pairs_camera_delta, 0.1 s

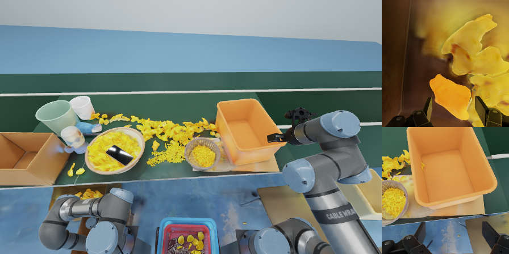R 403 64 717, -1 24 97, 100 4 0, 88. L -745 907 1365, -6 67 74, 31 71 -63, 69. Camera 995, 3 -66 -75

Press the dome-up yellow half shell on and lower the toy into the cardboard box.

L: position x=+1 y=-23 z=-27 grip=-1
